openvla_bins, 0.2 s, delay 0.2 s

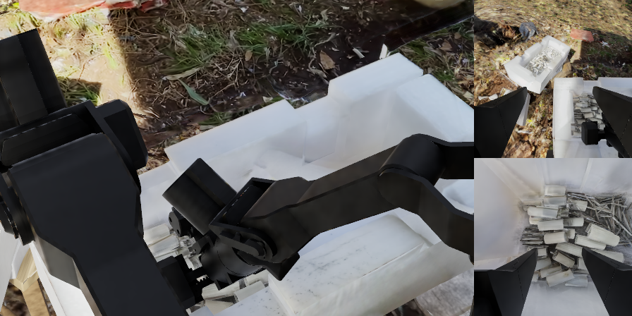R -39 146 913, -31 33 89, 84 -34 42, 57. L -195 10 655, -40 -5 92, 85 -39 35, 86. Camera 850, 0 -68 -73

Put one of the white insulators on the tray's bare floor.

126 130 135 128 128 128 166 128 128 128 128 128 128 255
